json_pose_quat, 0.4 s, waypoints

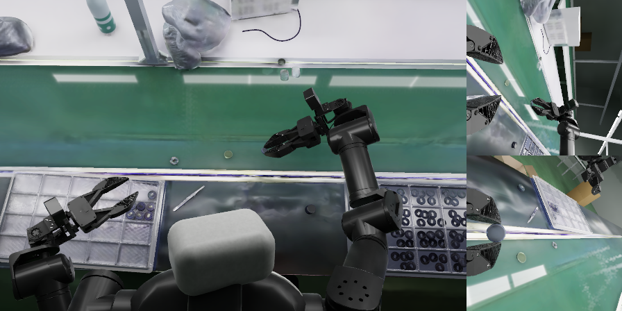R 490 -119 96, -25 86 -45, 89 2 -45, 27. L 332 265 200, 62 -76 -19, -78 -63 2, 46. Camera 15 -37 1245, 37 2 -93, 2 -100 -1
{"right": {"position": [0.490, -0.119, 0.096], "rotation": [0.487, -0.671, -0.524, -0.196], "gripper": 0.027}, "left": {"position": [0.332, 0.265, 0.200], "rotation": [0.280, 0.701, -0.326, 0.569], "gripper": 0.046}}

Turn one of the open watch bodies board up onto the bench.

{"right": {"position": [0.457, -0.086, 0.138], "rotation": [0.634, -0.676, -0.320, -0.197], "gripper": 0.017}, "left": {"position": [0.360, 0.185, 0.211], "rotation": [0.354, 0.608, -0.380, 0.601], "gripper": 0.045}}
